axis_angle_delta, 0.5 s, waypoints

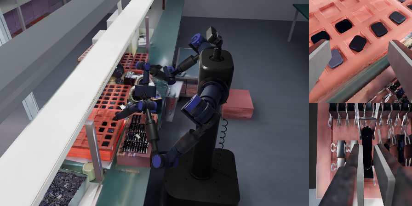R 415 -94 91, -1 44 -90, 100 1 0, 10. L 558 88 137, 60 -47 -65, -61 -80 1, 53. Camera 108 1551 1277, 12 -82 -56, -99 -14 0

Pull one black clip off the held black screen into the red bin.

right position: -1.9 -3.4 2.1; rotation: 1.00 0.01 -0.02 41.6; gripper: 0.0
left position: -10.5 -8.2 3.1; rotation: -0.15 -0.09 -0.99 33.4; gripper: 3.2
